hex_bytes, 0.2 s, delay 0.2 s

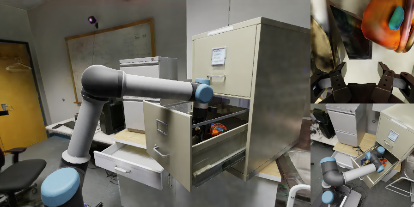R 212 362 752, -9 99 -6, 52 -1 -85, 60. Camera 591, -1 22 97, 100 5 0

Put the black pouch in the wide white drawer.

8677F38337E97F68234BA
